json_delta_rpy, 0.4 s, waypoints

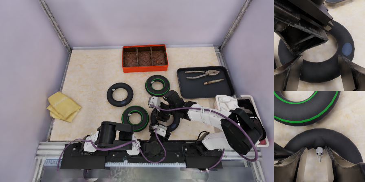R 185 -71 51, 13 69 -71, 98 -22 -3, 34. L 125 -100 54, 88 -47 -10, -47 -88 2, 65. Camera -160 10 979, 48 4 -88, 1 -100 -4

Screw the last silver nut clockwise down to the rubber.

{"right": {"position": {"x": 2.2, "y": -4.3, "z": 1.7}, "rotation": {"roll": -6.2, "pitch": -16.2, "yaw": 17.1}}, "left": {"position": {"x": -2.4, "y": 13.0, "z": -26.8}, "rotation": {"roll": 6.2, "pitch": 0.4, "yaw": -1.3}}}
